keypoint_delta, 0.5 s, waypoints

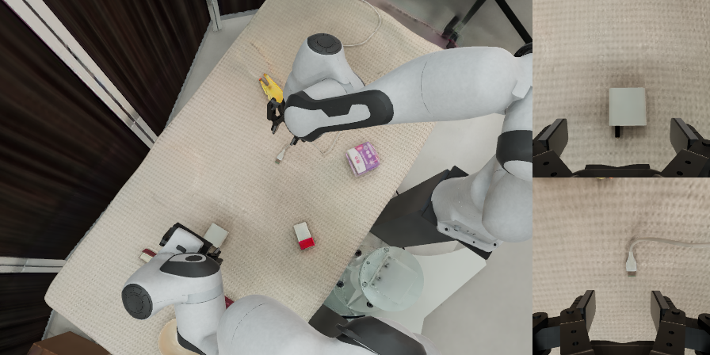R 47 1162 332, -20 93 -30, 83 1 -55, 47. L -161 1161 57, 22 90 37, 85 1 -52, 85. Camera 1279, 0 98 18, 100 0 0

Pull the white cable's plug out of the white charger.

R505495498497500504505500498 L503496498506500497498502502
